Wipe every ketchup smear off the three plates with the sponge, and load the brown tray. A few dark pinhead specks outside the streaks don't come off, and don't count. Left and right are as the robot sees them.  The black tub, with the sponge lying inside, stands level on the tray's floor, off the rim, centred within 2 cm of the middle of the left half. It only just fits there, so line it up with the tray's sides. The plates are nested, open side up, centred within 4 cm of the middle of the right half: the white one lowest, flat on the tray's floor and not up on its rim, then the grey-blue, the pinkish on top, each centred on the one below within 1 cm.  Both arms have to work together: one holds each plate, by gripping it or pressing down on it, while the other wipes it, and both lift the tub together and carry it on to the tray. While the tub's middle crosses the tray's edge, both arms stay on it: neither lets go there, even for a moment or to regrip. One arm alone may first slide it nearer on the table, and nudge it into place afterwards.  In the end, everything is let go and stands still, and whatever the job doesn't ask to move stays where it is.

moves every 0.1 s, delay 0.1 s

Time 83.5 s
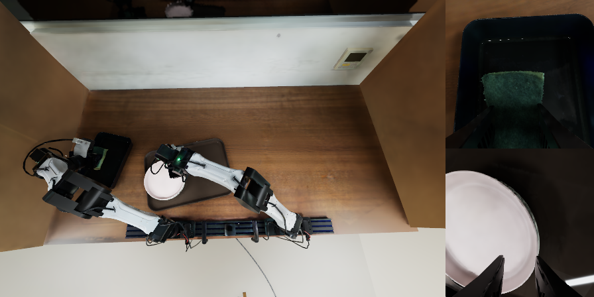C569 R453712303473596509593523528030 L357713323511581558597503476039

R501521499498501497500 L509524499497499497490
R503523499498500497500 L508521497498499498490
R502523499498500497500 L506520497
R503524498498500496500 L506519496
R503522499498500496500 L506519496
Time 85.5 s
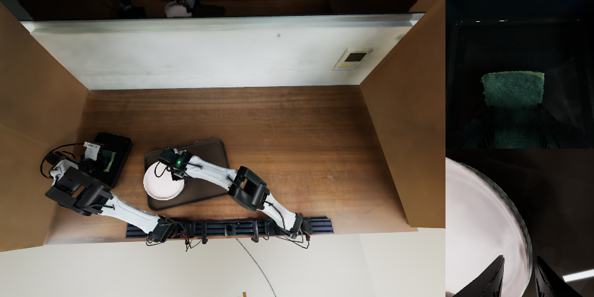C569 R455722302477597508594520527030 L359724324513582556597501477039

R497495502
R498497501
R499498501
hold
hold
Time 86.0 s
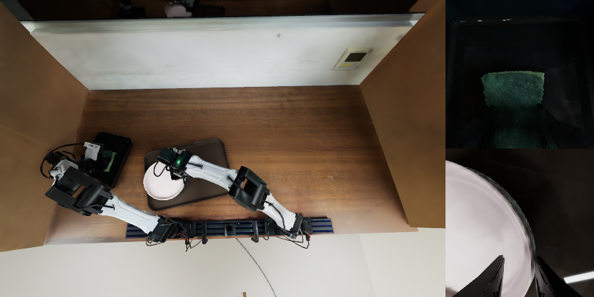C569 R454721302476597508594521528030 L359725324513582556597500477039

R506500502 L500500499499500500532
R512500504 L500500499499500500532
R519501504 L500500500500500500525
R525499506
R532491511
R536485514502499503500
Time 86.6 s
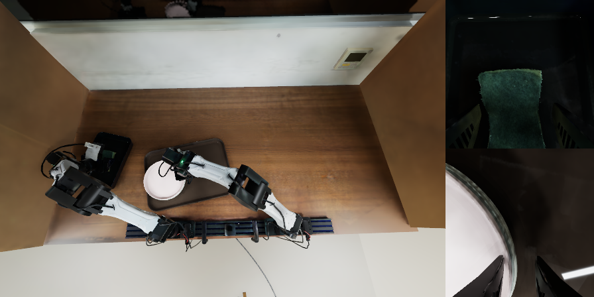C569 R459725302478597506594520527030 L360725323513582555597500477069

R539486515503499502500 L499483499
R538489514 L499469497
R533492511 L495456498
R533493510 L490442500504500506500
R534494510 L488431501506501509500
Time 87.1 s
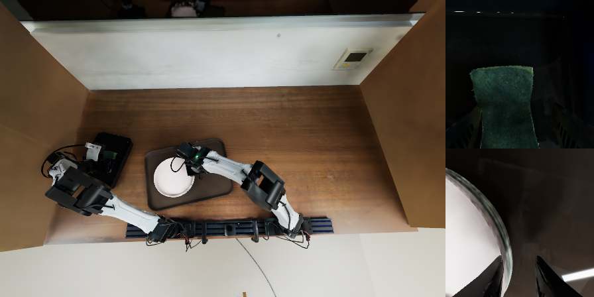C569 R472723307476597507594522527030 L363722321519584551597492478069

R534494510 L488430501506501510500
R534494511 L502448499506501512500
R535495510 L517466497506501514500
R534495509 L528480494505500513500
R534496509 L534489494503500511500
